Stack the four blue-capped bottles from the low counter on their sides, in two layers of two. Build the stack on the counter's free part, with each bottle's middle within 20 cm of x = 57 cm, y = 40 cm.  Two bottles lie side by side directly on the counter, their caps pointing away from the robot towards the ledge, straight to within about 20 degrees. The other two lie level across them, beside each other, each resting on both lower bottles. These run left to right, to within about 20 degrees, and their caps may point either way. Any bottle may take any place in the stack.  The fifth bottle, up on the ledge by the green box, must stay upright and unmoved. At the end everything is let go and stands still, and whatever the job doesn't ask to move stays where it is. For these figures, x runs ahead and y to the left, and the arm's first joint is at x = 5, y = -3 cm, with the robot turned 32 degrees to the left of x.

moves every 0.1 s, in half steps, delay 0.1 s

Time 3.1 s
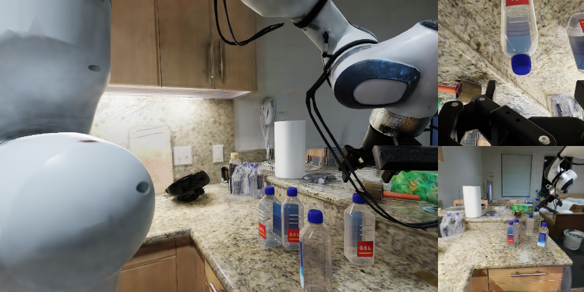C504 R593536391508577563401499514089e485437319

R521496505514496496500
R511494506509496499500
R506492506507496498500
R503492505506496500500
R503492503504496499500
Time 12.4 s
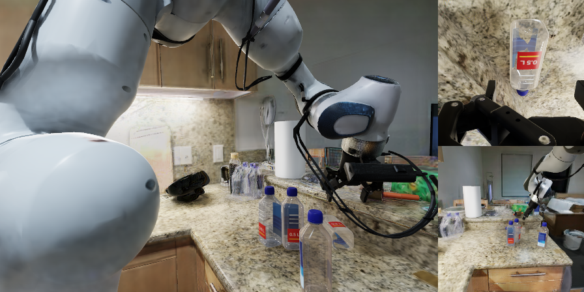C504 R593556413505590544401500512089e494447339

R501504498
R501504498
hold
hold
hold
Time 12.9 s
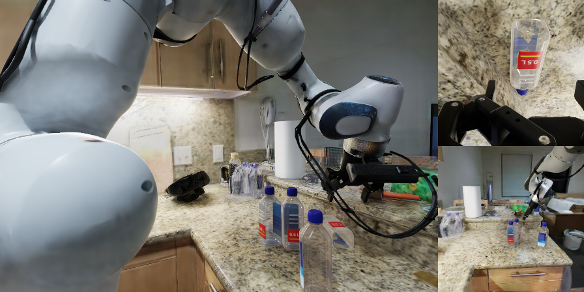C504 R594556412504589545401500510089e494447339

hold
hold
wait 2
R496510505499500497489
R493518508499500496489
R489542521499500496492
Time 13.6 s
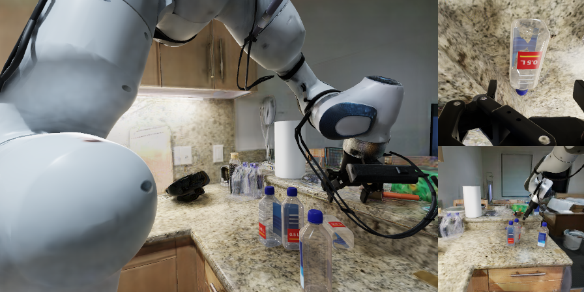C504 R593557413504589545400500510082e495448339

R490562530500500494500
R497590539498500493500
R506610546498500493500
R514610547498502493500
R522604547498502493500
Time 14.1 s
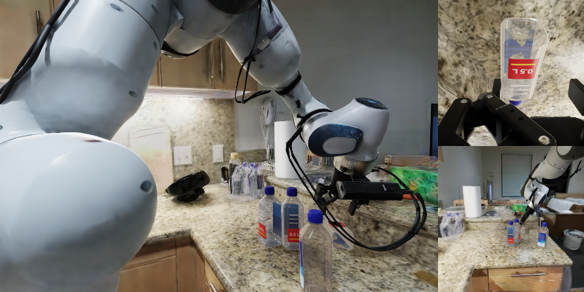C504 R590569419503589545400500508078e497452344

R526582541498502493500
R527564534498502493500
R525540525500502494500
R523524518500502494500
R520510511500502494500
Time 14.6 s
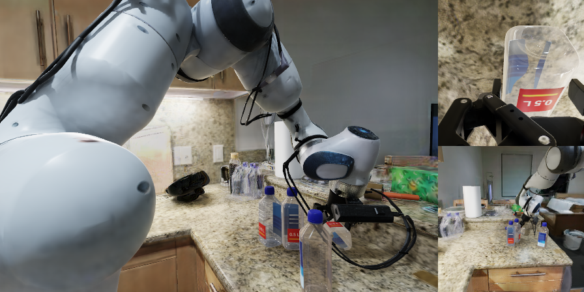C504 R591584426504590544400500508078e503461352

R517504506500502494500
R513500504500502494500
R511500504
R512500502500502494460
R510500501499502496460
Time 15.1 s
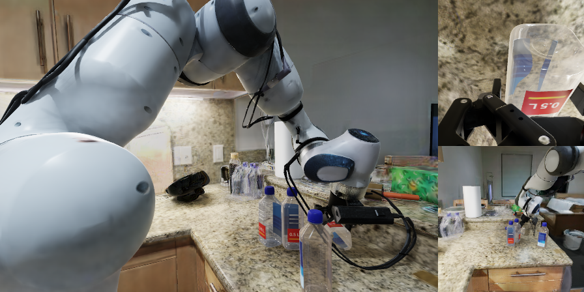C504 R592585427504589545400501508077e504463353

R508502501499502496460
R506502502501502498460
R504502501501500498460
R500502500500500500460
R500502500500500500460
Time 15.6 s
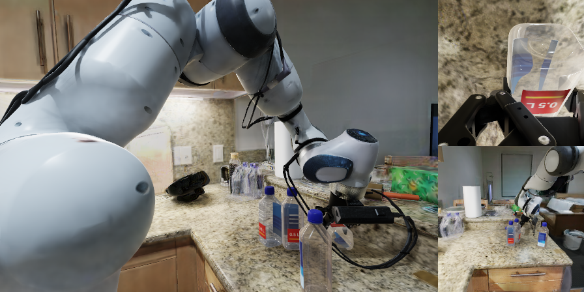C504 R593585427506589545400503509058e504463353

hold
R500494500
R500484500
R498458499
R494434498497502501490
R480396491493506502490
R461364485491510503490
R433340480485516506490
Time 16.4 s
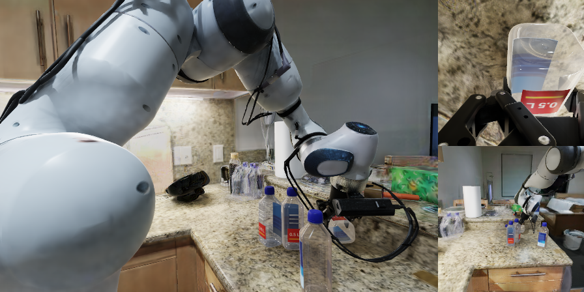C504 R595578428509589544401505511058e501460351

R406330471482520509490
R386332468484524511490
R374336466485528512490
R366354466487530513490
R362376464487532513490
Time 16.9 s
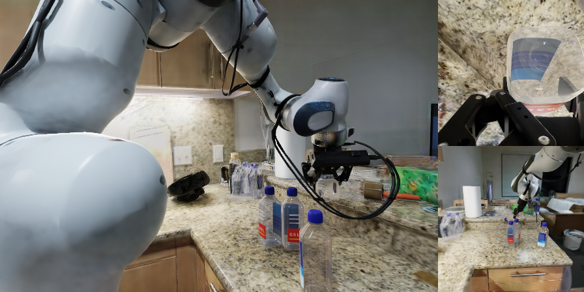C504 R585549430514592536403506523058e488447342

R356404471489534513490
R355424479492536512490
R354448489494538511490
R354464495495540509490
R355482504497540508490
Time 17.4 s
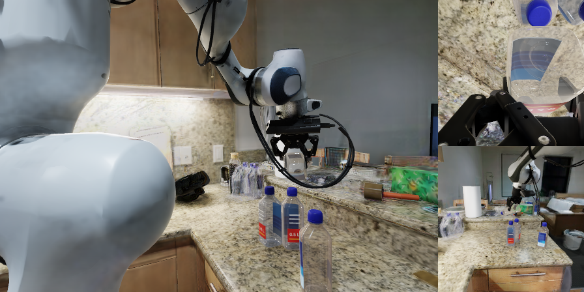C504 R562532433517594530409503542058e477437328

R359494512498542506490
R366510516499542502490
R375520521502544501490
R384536526503544497490
R391548529506544496490
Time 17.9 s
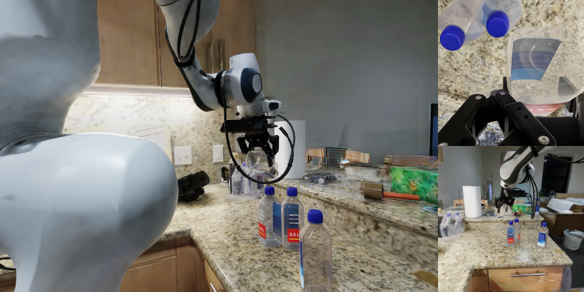C504 R537532441521594525422501562058e472435324

R401562530506544494490
R410576531507542492490
R422590533507542492490
R427598535506540489490
R436606533506538487490
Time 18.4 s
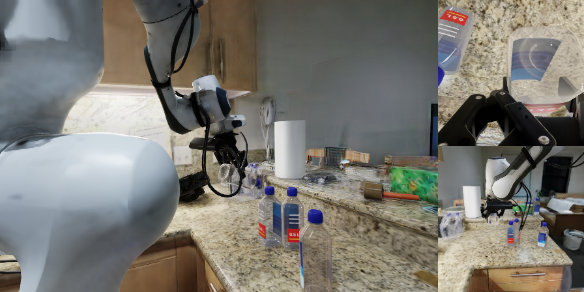C504 R517544450530593523439500579058e469437330

R442608535507538485490
R457600534506534487490
R468590533506528487490
R487566527506520489490
R502546520504516489490
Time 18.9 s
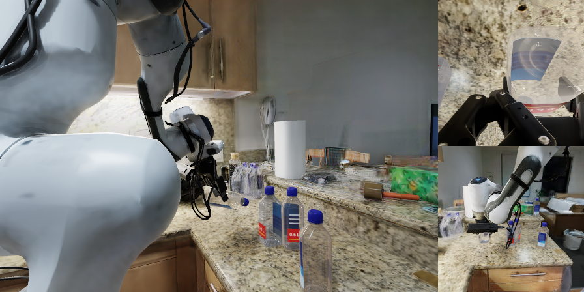C504 R503565455538590519455500589058e466443344

R514520509503510491490
R520502504503508492490
R519492500503506492490
R518488498503504492490
R516488495503504492490
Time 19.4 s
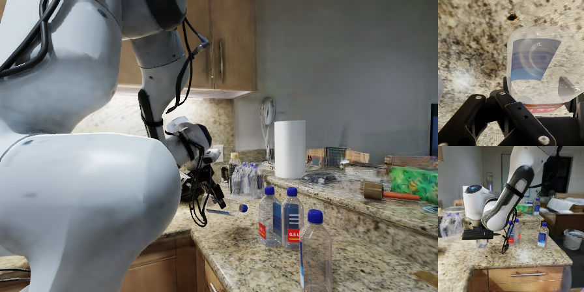C504 R502570458540590518458500591058e465446350

R515490492503504492490
R511492493502504494490
R506494494
R503496492
R501498492
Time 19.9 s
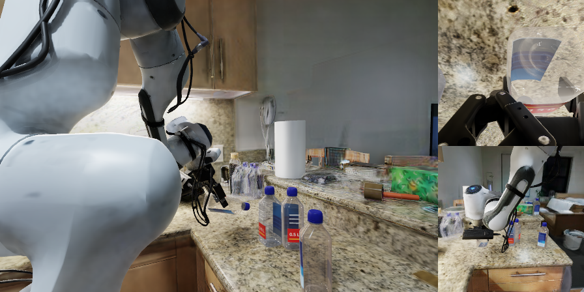C504 R504569458543588519460500592058e464446349

R501498492
R499498491
R498498493
R498498493
R498496493
R499496496
R499496496
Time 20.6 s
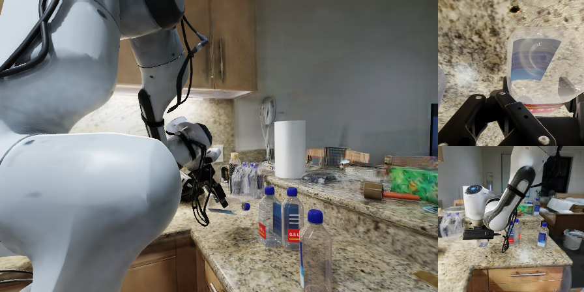C504 R504569458543588519460500592058e464446349

hold
hold
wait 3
R499504502
R499504502501500496490
R499510504504500489490
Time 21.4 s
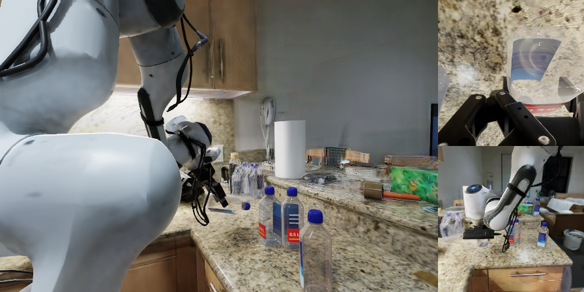C504 R504569457543588518460500592058e464445349

R499516504506500483490
R501530504510500478490
R502544507511500474490
R502560507510502476490
R503572511511502480490
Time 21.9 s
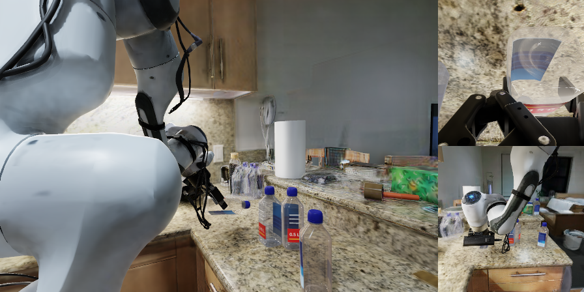C504 R504571456554581523459501591058e461446350

R503572511506502487490
R505568516505500491490
R506552521
R506540525
R504528525
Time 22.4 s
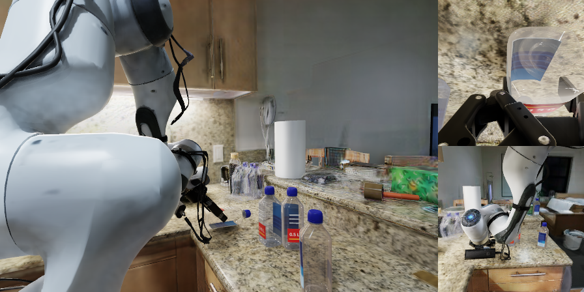C504 R504581455561576524461502592058e457451356

R501522523
R499518523
R497516520
R497514520503496503514
R498514518503496503514
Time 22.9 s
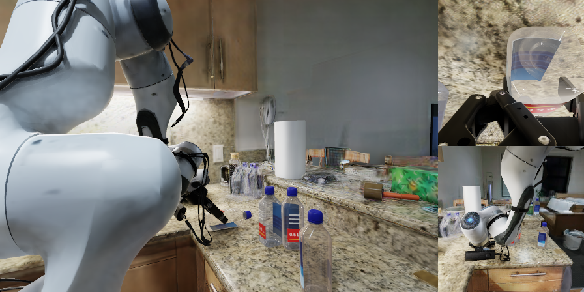C504 R504583455562575524461502592058e457452358

R498514518503496503514
R501512517501498503509
R499502510
R496488505
R492460499
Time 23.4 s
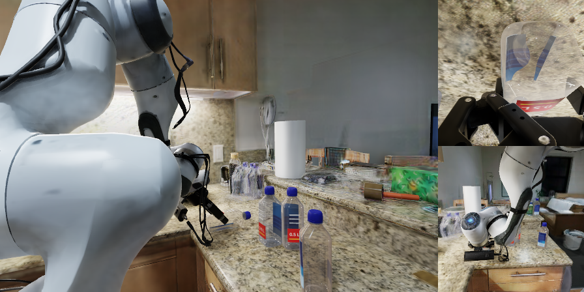C504 R504584458561575526460501592072e457453359

R488436492
R487404477
R489380458
R500372424496500499516
R508374395494500498516
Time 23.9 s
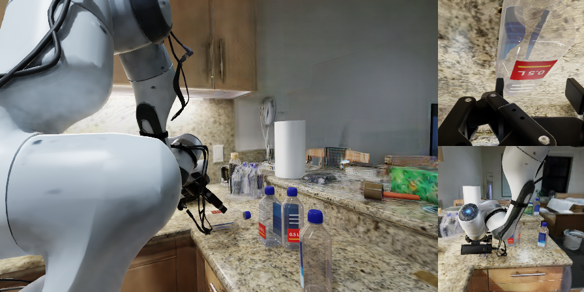C504 R504570460561574529459498591075e459448351

R530384360496502494514
R550392339497502489505
R563412325501502485500
R567430318503504484500
R559452330505506485500
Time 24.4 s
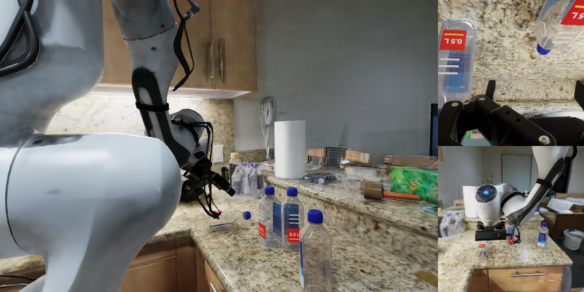C504 R512554442566569529459500591088e464437332

R551464348505508485500
R533472382504508487500
R523476413504506489500
R511480442503504492500
R507482460502504494500
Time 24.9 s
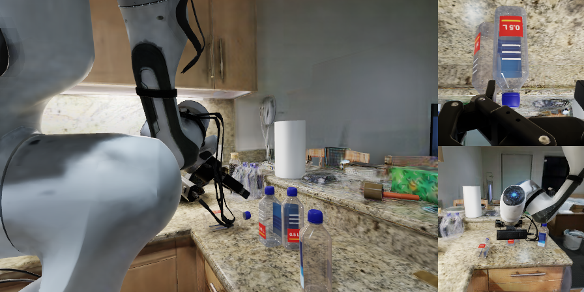C504 R521550423572564529462500593088e470433314

R506484470
R506484477
R505486479
R505486479
R503486480
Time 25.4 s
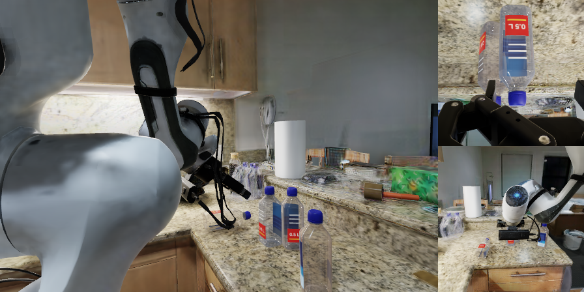C504 R521549420573563528463500593088e470433311

R501488485
R501492492
R501496496
R500500500
hold
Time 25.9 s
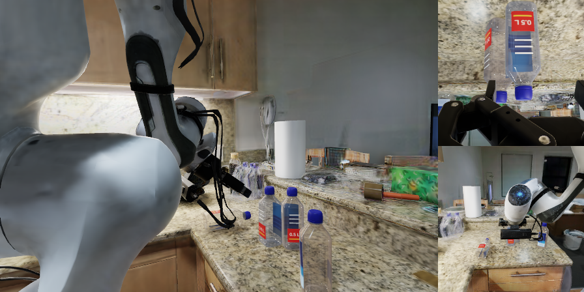C504 R521548418573562528464500593088e470433308

R501504504
R501504504
R501504503
R501504503
R501504503
R501504503
R501504503
R501502504
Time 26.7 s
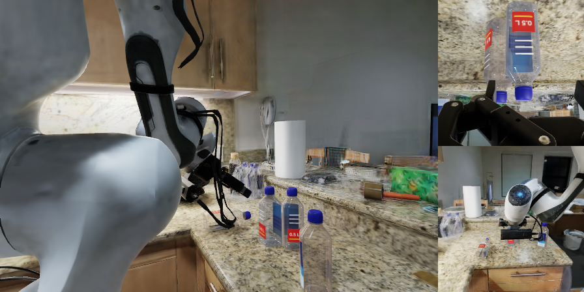C504 R521548418573562528464501593088e470433308

R501500504
R501498504
R501498504
hold
hold
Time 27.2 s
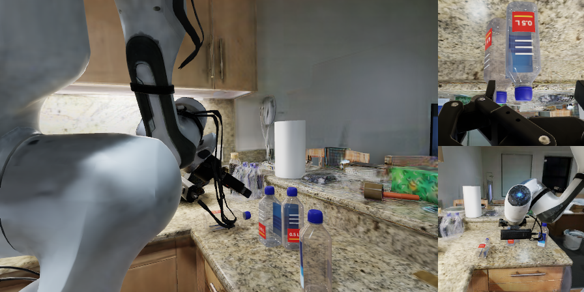C504 R522548418574562528464501593088e470433309

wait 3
R506508502
R511516504
R530538510
R547558518
R569586527
R583606534
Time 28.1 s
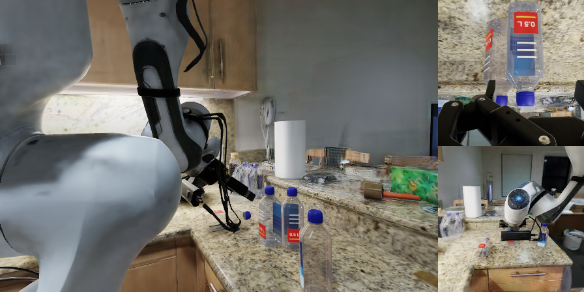C504 R525552419574561528464502593088e470434315

R582608538
R576602538
R559586537
R546570532
R532550525
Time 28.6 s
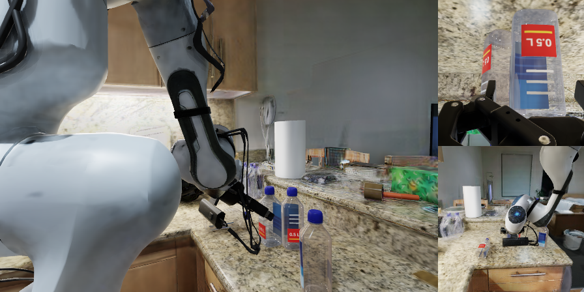C504 R539568423574561527464502593088e469439336

R523534518
R513520513503498505500
R506510508503498505500
R503506505503498505500
R501504503504498506500
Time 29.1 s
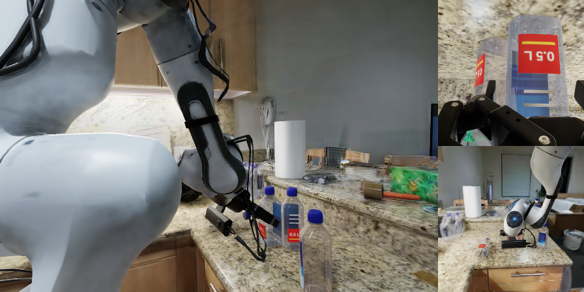C504 R543573426575561527464503593088e470443344

R500504500503498505460
R501504498503498503460
R501504498503500503460
R501504498501500503460
R500502500501500503460
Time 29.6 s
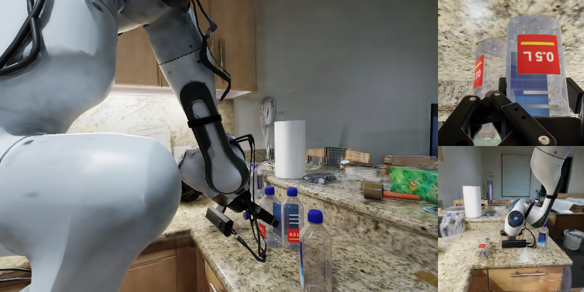C504 R543574426573562528463501593063e470443344

R500502500500500500460
R498502499500500500460
R498502499500500500460
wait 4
R498492499
R498482499
R493460502
R489438507499502502490
R470416521496504507490
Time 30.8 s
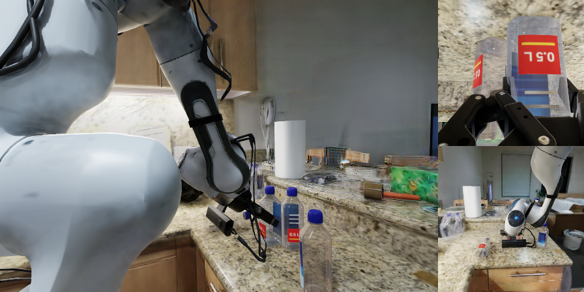C504 R543573427573562529463500593059e470443343

R451404534494504511490
R426404551492504516490
R412410561491504520490
R404422565490506524490
R405430563487508525490
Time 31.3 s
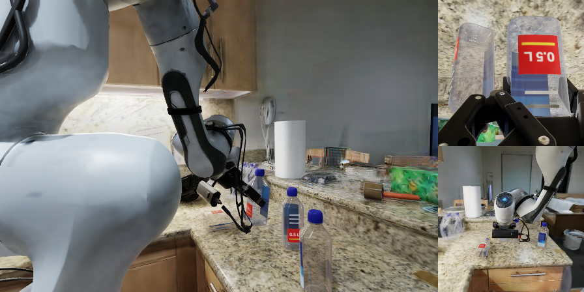C504 R533560436567570525467498594059e469439336

R408440560484508528490
R411446557482508530490
R425456549480504535490
R434466539478502541490
R453482526477500549490
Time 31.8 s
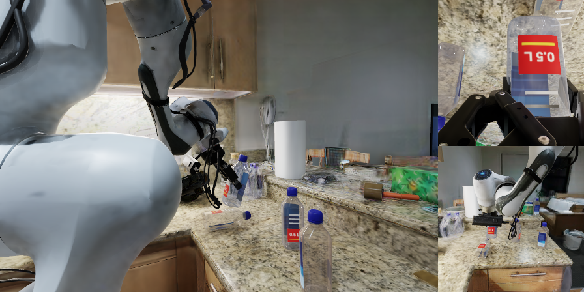C504 R516550449552584518471497596059e466438335

R470494515476498553490
R483504501474494559490
R488510492473492563490
R486522478472490571490
R482532471472488577490
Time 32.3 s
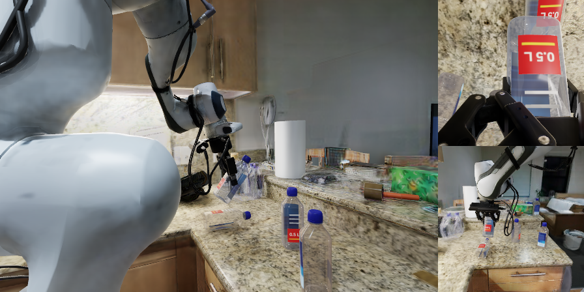C504 R514549451520598506473499596059e468441339

R480544466473484582490
R480550466472482583490
R479556470474482584490
R479558474474482584490
R478554484479484575490
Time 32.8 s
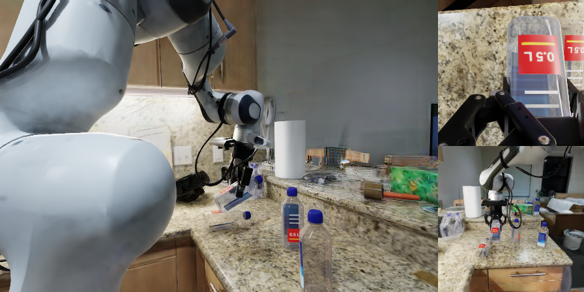C504 R515558440474596488467503595059e478448350

R477548494482486566490
R473536506488488549490
R470524513494490538490
R467504516499492527490
R466486518502494520490
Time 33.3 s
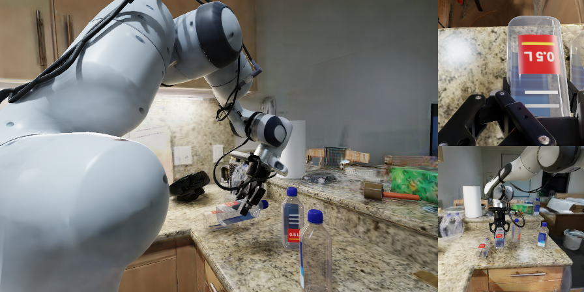C504 R517570436449582475462504593059e490462362

R468476514503494516490
R468470513504496514490
R470472509504496514490
R468476506504496514490
R475482504503498511490
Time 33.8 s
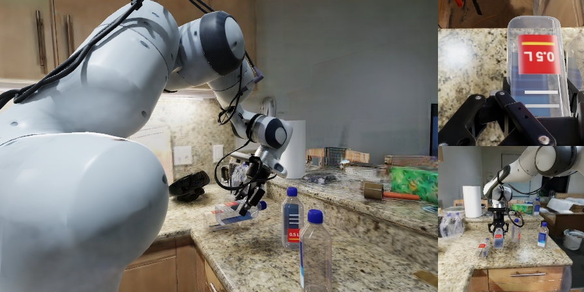C504 R515570437446580475461503592059e491465363

R484488503502498507490
R492494499
R496496499
hold
hold
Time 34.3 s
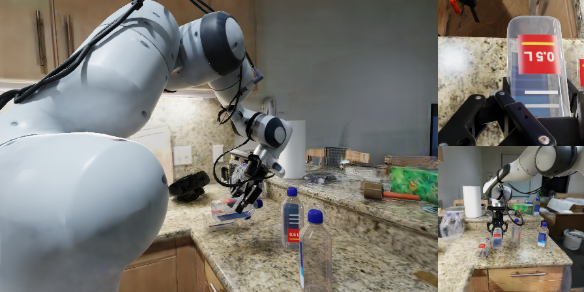C504 R513568438443578475459500591059e491466364

hold
R500512500
R502522501
R502552501
R504578501
R503590503
R504592506
R504574506
R506554506
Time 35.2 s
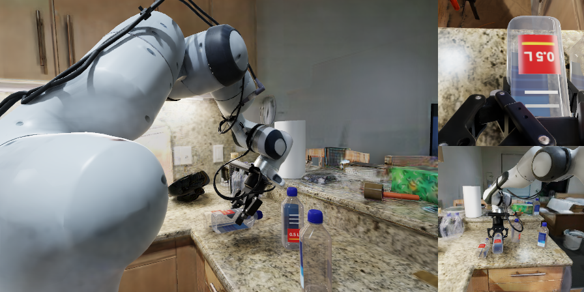C504 R512578437442577473459501591059e493469366

R506532508
R508520509
R508514509
R506512508
R506512508503502497514
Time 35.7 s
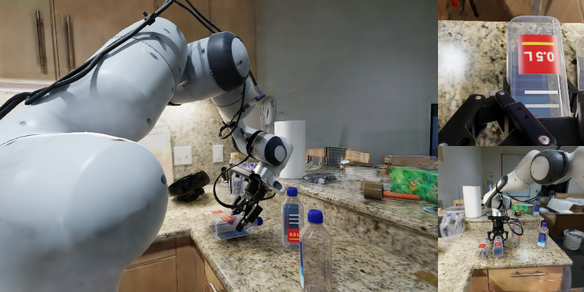C504 R512583437442577473459501591059e493471367

R506512508503502497509
R504510506503502497509
R503508503
R502496501
R500484500
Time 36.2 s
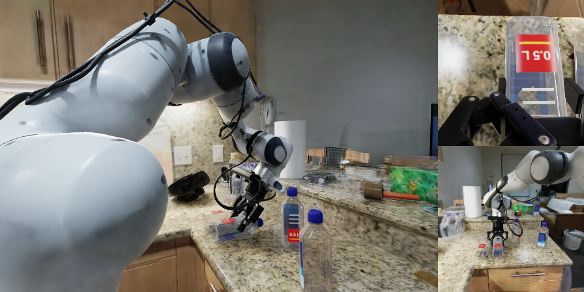C504 R513583438443578475460500592068e493471367

R504458499
R508432503
R513396500503506492500
R512366496503508486500
R508346482506516470521
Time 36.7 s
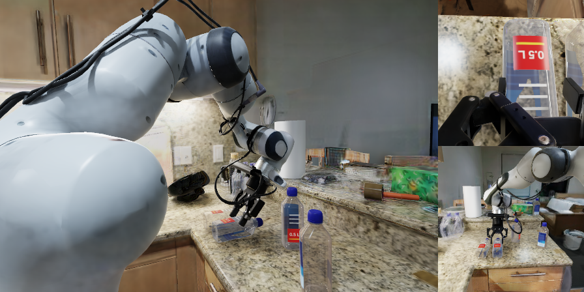C504 R515577441445580478461498592068e492468364

R503338465508522456521
R500352449511528441518
R495366439512530432509
R492394430512530428500
R496418425512530428500
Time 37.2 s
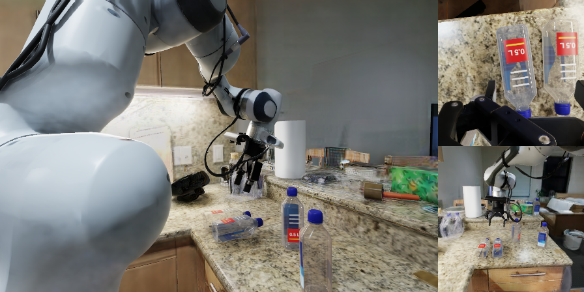C504 R520551441469595493475499597089e481448349

R504444425510530427500
R513460429509528429500
R522476436508526433500
R527484444507522435500
R536494451505520436500
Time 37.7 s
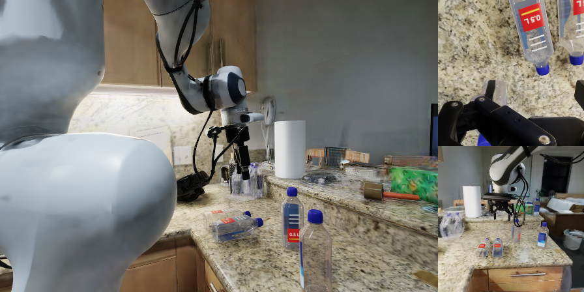C504 R523541432514599499492502600089e470436328

R540502456505520436500
R544508464505518436500
R546512469502516437500
R544512475502514444500
R542510480502512450500
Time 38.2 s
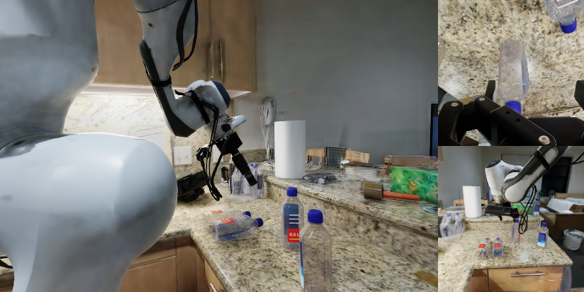C504 R530544425552585496504502600089e468435323

R537504485500510462500
R531498489498508470500
R523488495498506480500
R518482498499504485500
R515480499498504487500
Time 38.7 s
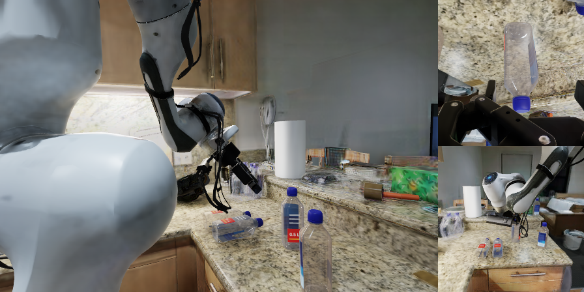C504 R534548423565576495508500600089e468436327

R515478499497504489500
R513480500497502489500
R509482503499502491500
R507488504
R506494502
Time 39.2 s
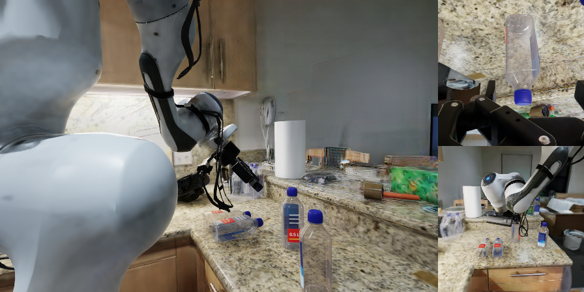C504 R535546423568573493509500600089e468436327

R504498501
hold
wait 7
R506508500
R513516498
R533538496
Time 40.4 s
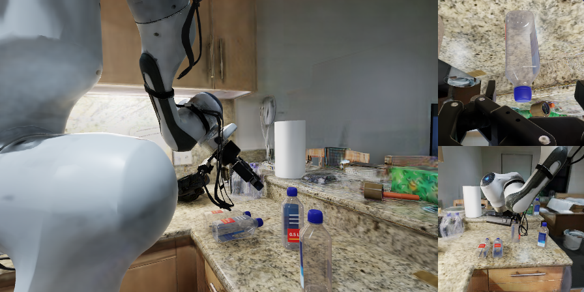C504 R536545423569572492510501599089e468436328

R550558496501502503500
R571586494
R589604494
R590604496
R582598500
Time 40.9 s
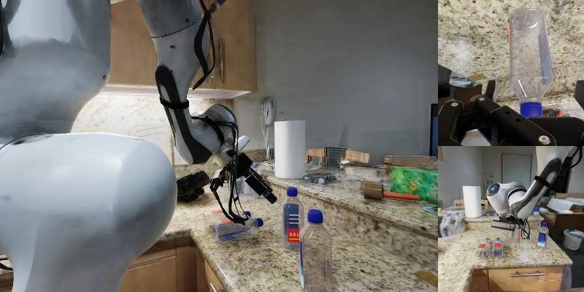C504 R547556420569571491511502599089e472439334

R564580505
R547564510
R530544510
R522530510
R512518508505498504500
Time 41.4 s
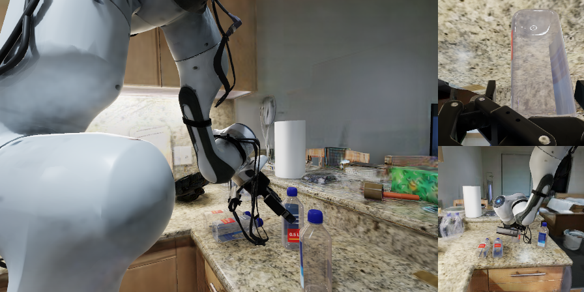C504 R558569419569571490512502599089e477444344

R506510506505498504500
R503508505505498504500
R501508504505498504500
R501508503505498504460
R501508503505498504460
